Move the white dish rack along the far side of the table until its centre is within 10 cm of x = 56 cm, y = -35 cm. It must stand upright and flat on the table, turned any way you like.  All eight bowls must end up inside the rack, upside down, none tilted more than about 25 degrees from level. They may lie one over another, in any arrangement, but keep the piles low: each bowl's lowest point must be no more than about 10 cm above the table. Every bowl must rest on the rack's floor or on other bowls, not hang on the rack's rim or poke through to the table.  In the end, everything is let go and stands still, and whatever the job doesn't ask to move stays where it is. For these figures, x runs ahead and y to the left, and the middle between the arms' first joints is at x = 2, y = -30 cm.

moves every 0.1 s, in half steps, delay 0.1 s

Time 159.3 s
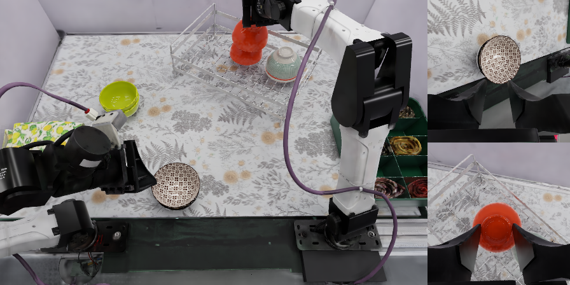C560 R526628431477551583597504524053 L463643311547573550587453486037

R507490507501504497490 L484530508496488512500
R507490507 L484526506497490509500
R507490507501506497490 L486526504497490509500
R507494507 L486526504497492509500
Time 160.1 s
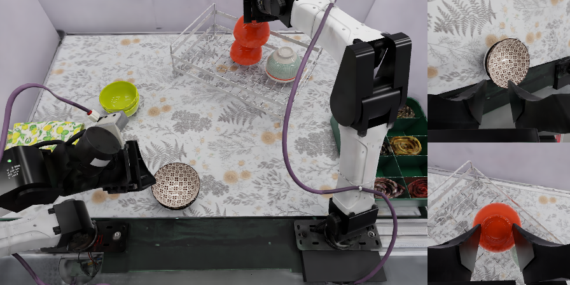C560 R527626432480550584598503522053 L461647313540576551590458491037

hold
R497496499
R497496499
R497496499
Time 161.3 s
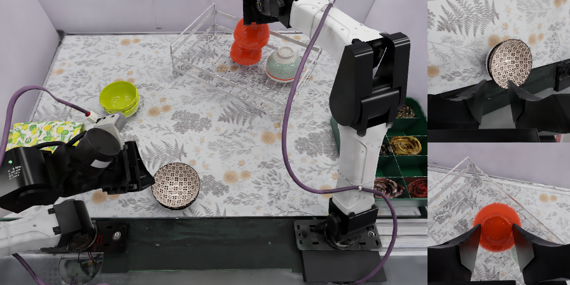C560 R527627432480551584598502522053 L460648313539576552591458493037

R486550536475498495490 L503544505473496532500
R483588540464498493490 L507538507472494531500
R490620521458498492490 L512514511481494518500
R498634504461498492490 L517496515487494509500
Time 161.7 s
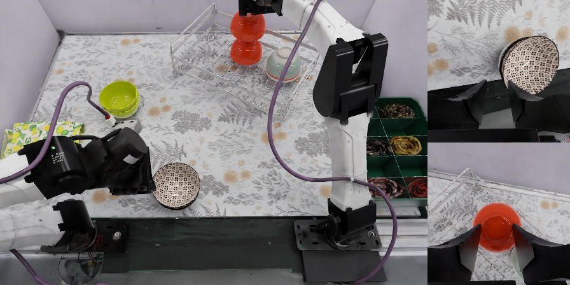C560 R524628441481554582598502522053 L459658313521589541598478499037

R507612481468500495490 L519494514490496507500
R507572481480500499490 L517496515490496507500
R501536487491500501490 L517492510492496503489
R502528489492500503490 L517486510496496498489
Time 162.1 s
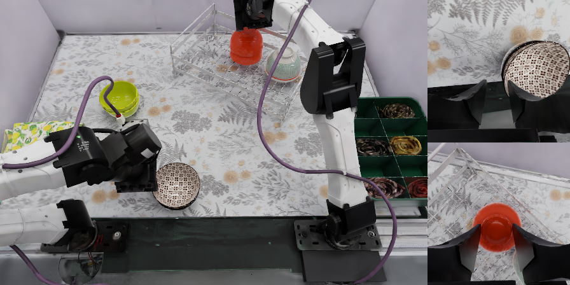C560 R524643441484565574598500521053 L459661313512593535599487502036

R502518492 L516480509498498494492
R501510494 L512480507500498493500
R499510496 L510480508500498493500
R499510496 L510480508500498493500
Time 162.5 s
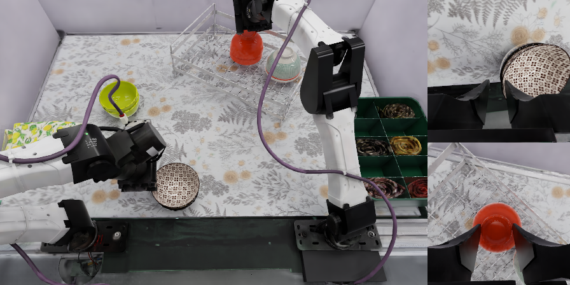C560 R524645440484566573598500521053 L460661314510593534599488502027

R499508496 L511482505501498494490
R498504494 L508486502499500496490
R497504492 L504494499499502498493
R498504489
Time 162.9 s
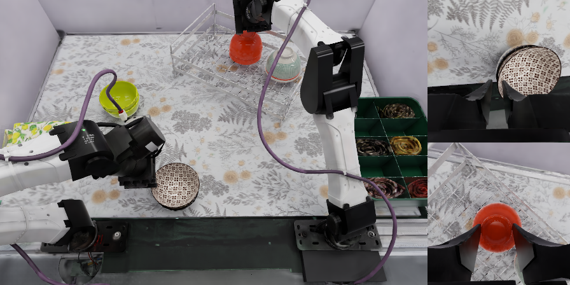C560 R524645441483566574598501521053 L461659315513593535599485503018

R499504491
R499504491
R499504491496498501521 L498500501501500502482
R499504491496498501521 L498500501501500502482
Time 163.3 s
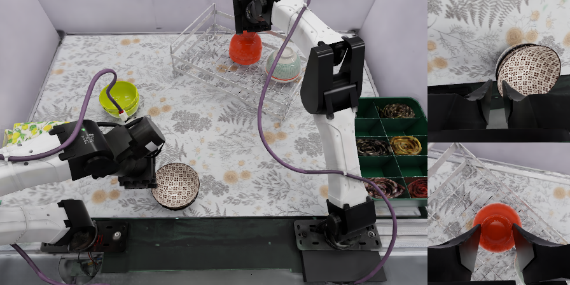C560 R523645440483565574598502521054 L461659314513593534599485503014

R499504491497498499520 L498500501501500502490
R505500497 L496504501
R506498498 L496504501
R506498501 L496504501
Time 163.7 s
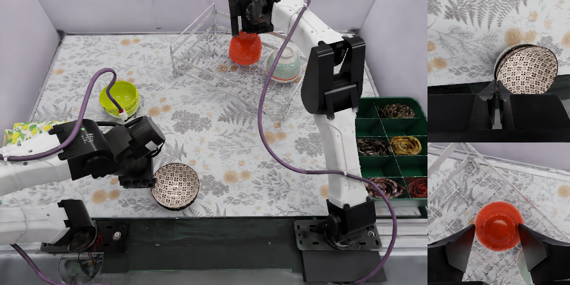C560 R523646439481567572597504522073 L461658315514593534599484503003

R506498501 L496504501
R506498501 L497504499
R506498501 L497504499
R504498502 L496504501
L496504501
R503498501 L496504501
R503498501 L496504501
R503498501 L496502501
R501496502 L496502501
R501496502 L497502499
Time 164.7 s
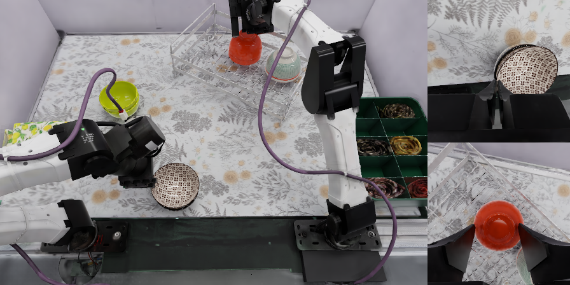C560 R523647439481567572597503523073 L461658315513593534599485503003

R501496502 L496502501
R502496503 L496502501
R502496503 L496502501
R499496503
R501472497 L498482501506500491498
R503446493 L499462503514498481498
R514404467509500503500 L501414504526498461498
R521362445518500505500 L506374506537500444498
R524346417520502515500 L518346509541500429498
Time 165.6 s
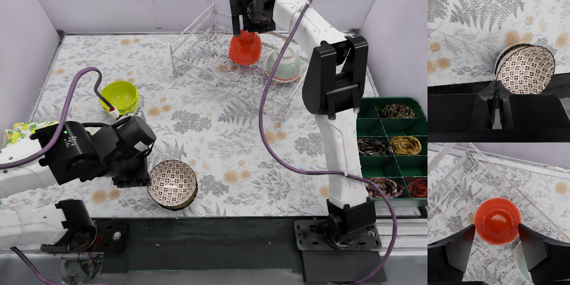C560 R524643435482569570597502522073 L459653315519589541597478503002

R519332413525502527500 L530332516544502422498
R506374416520506547500 L554348541531502414498
R495426424509508564500 L575370561520504407498
R486472430498508576500 L599392583510510400498
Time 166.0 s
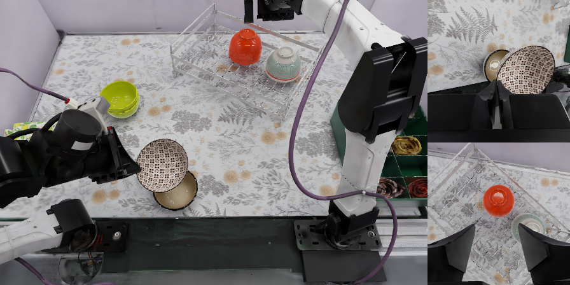C560 R529619418477560577597509521073 L457637318539572557587451503002

R481484436494508584500 L620402588511520394498
R474474436495506590500 L631406583512530393498
R471454432499506592500 L632396582516532391498
R471440432503506594500 L622380577521530392498
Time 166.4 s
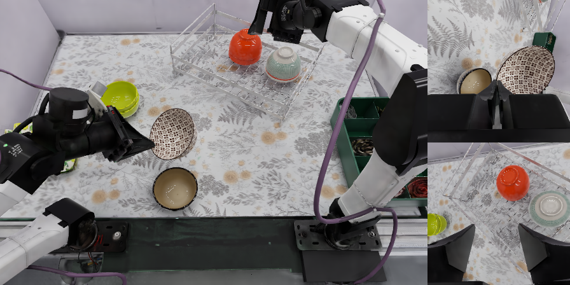C560 R530620404464555575590541513073 L466637332556560557565425515002

R471434432505506593500 L610364573527526393498
R471438432502506593500 L596360568527522397498
R473440431502504593500 L587360565530520401498
R478442431499504592500 L580360562529520403498
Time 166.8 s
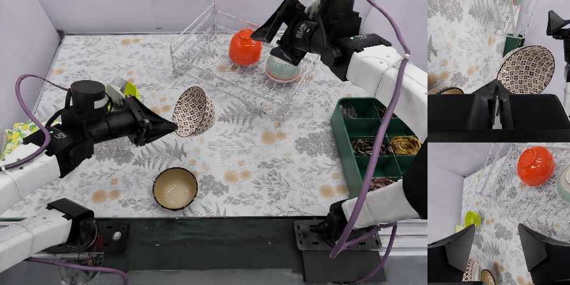C560 R529615390451538578568573507073 L477636344572542555538409520002

R481440429499504592500 L575362558529518403498
R484436426499504592500 L569364552530518408498
R486434425501504591500 L564364546531518409498
R469436425498498586500 L552368530532518418498
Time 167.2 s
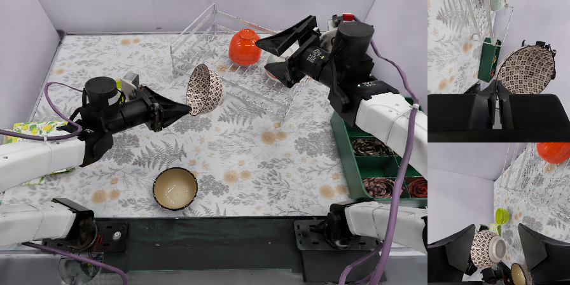C560 R528612376444519581536593502073 L485634355579524557513403523002

R454438427497492582500 L544370512534518429498
R433446451496484558500 L533370492536520442498
R429462477494480538500 L520368477539518454498
R445472501496486522500 L512368471543516464498
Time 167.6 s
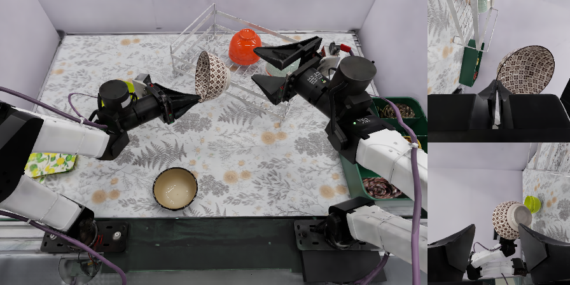C560 R521606363437502578504600501073 L490633362581509558493404526002

R456482510494488513500 L510382469542516472498
R473476513499494510500 L512398468538516477498
R483468514504496509500 L512406468534516479498
R487468513504498509500 L512412471533514480498
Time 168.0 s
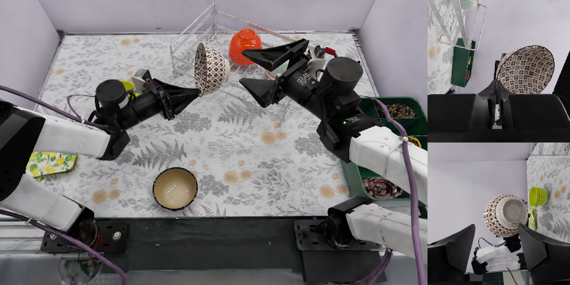C560 R515607362433502574500600497073 L490628361582502558487403522002

R490470514504498509500 L508420476530512484498
R489472512506498508500 L503430483527508487498
R489472512506498508500 L499448491522504490498
R491476511504498507500 L498470497514500493498
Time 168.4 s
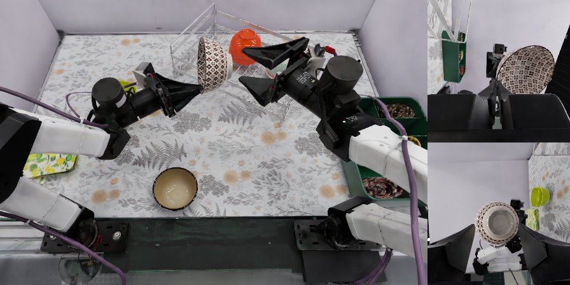C560 R515605363433501574499600497073 L492620358585491552482403514002

R494482506 L497490502506498498498
R497490502 L496502505
L497508507
R499504498 L499508506
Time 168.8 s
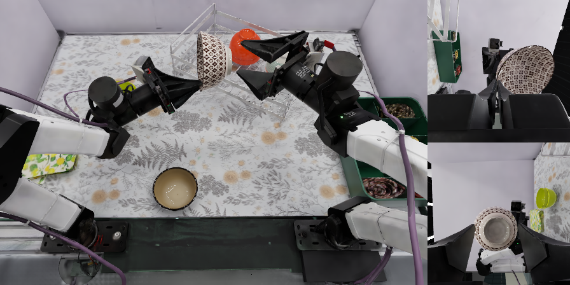C560 R514602364432497574496600500073 L492616357585486550479403508002

R500506500 L499508506
R500506500 L499508506
R500506500 L499508506
R500506500 L498508504
R500504500 L498508504
R500504500 L498508504
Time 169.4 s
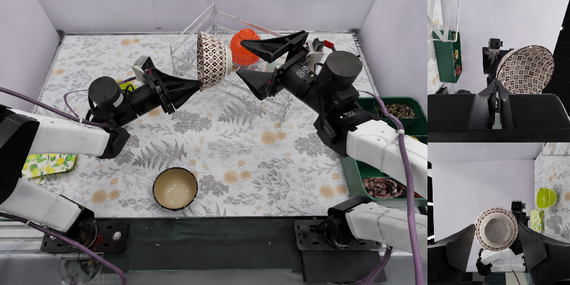C560 R514602364432497574496600500073 L492616358585487551480402509002

R500504500 L499506503
R500504500
R500504500
R500504500
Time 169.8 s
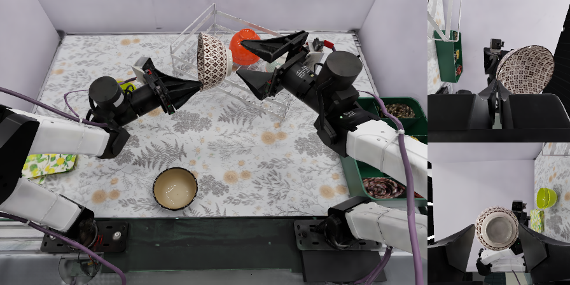C560 R514602364432497574496600500073 L492617358585488551480402510002

R500504500
R481506496496494505500
R460510491493486512500
R453506488496488512500
R459494489499492510500
R480482492504498509500
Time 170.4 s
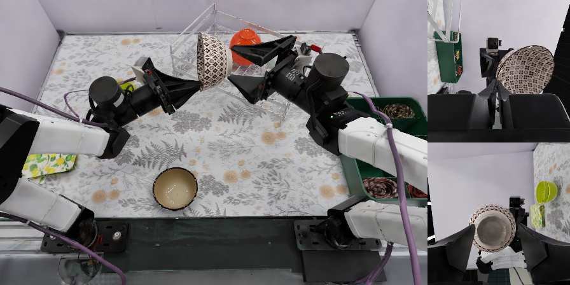C560 R508606363428500570494600494073 L492617358585488551480402509002

R493480497506502508500
R496482498506502506491
R495482496506500506491
R497484495508498504493
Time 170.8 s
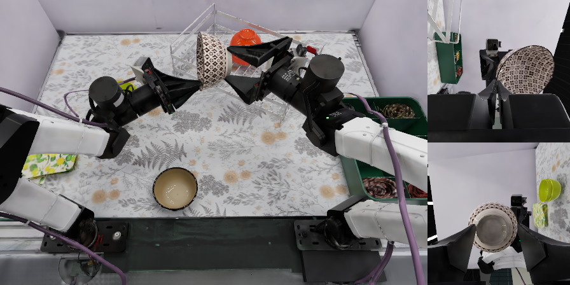C560 R507605363429498570492600494069 L492617358585488552480402509002

R497488495
R497490495
R498490497
R498492497504500502460
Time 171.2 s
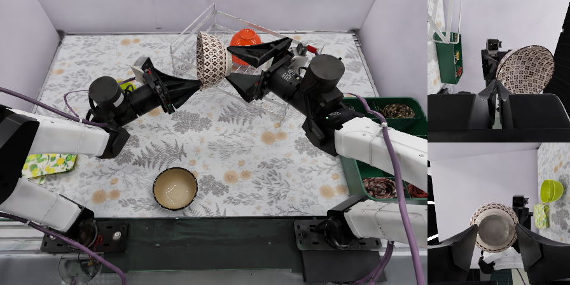C560 R507604363429497570491600495065 L492617358585487552480402509002

R498492497503500501460
R498500497500500500460
R499502498499500498460
R498502497499500498460
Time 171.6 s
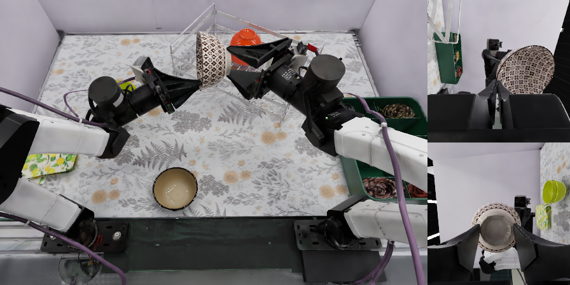C560 R507603363429495570490599497056 L492617358585487552480402509002

R501502497
R501502497
hold
hold
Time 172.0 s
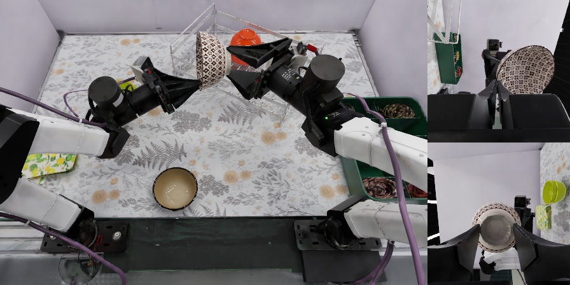C560 R507603363429495571490599497056 L491617358585487552480402509002

hold
hold
hold
hold
hold
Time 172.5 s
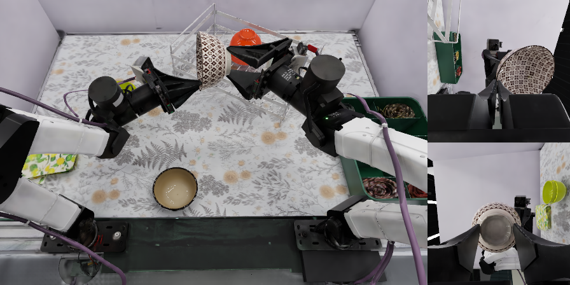C560 R507603363430496571490599497056 L492617358585487551480402509002

hold
L500502500500500500524
L500502500500500500524
L500502500500500500521
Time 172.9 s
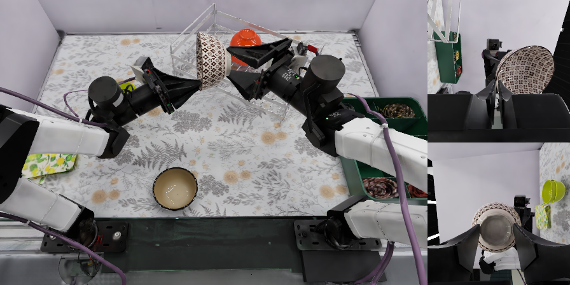C560 R507604363429497570491600495056 L492617358585487551480402509014

R502488503
R503484505506502506490
R504484507506502506490 L500504500
R503484505506502506490 L500504500
R519486507506502506490 L487506499498500501505
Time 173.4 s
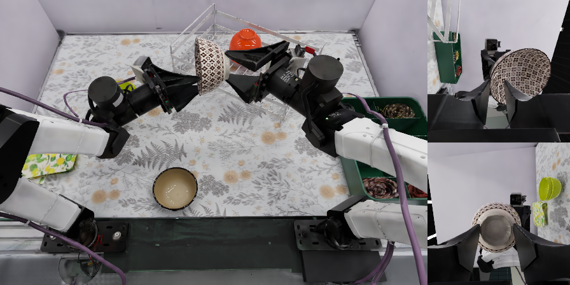C560 R506605362428499569493600494056 L492616358585487551480402509025

R531488506503502505490 L473508496498500501505
R542500523507500481490 L454514485501502509511
R551512536508498458490 L437520470504502517508
R543520543513496436490 L454524446512508533506
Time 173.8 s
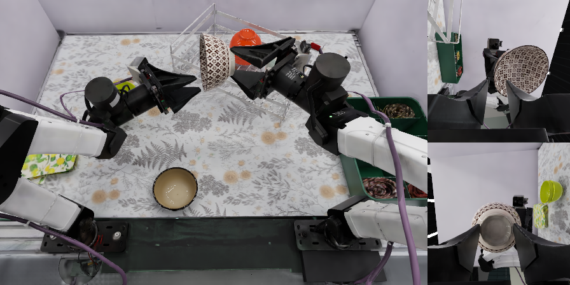C560 R510604364428498570495600497056 L488617358585488552481402508034

R530522545514492423490 L481530429517514547500
R522538543512488415490 L504548423516518557500
R522564548505490407490 L509568424511516563500
R531582549501492405490 L513580426508516569500
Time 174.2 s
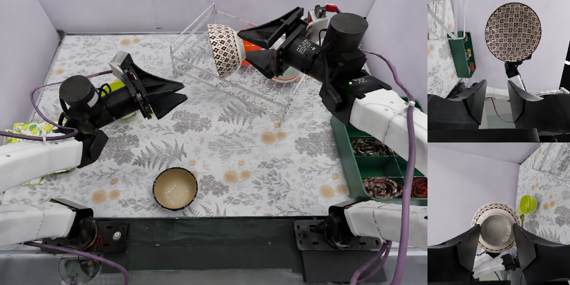C560 R515600373429511570526596511056 L483615349588494548497400493037

R536584546500494403490 L511578427510514573500
R540578545503496404490 L508570425515514577500
R546572546505498403490 L503572421517512580500
R547568545506498402490 L497578420518510584500
